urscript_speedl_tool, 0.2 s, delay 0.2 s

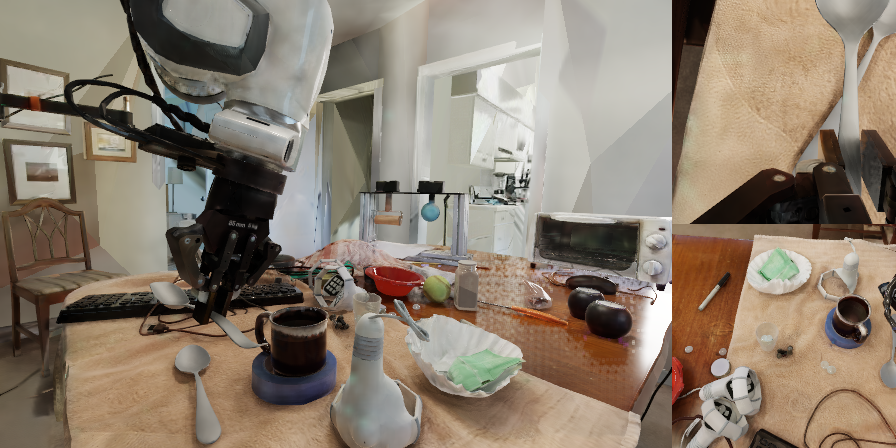R -134 128 352, -29 96 -2, 58 19 79, 13. Camera 242, 0 9 100, 100 -2 0

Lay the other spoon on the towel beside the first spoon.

speedl(in_tool([-0.017, -0.036, 0.110, -0.02, 0.06, 0.45]), a=5)
rq_move(254)
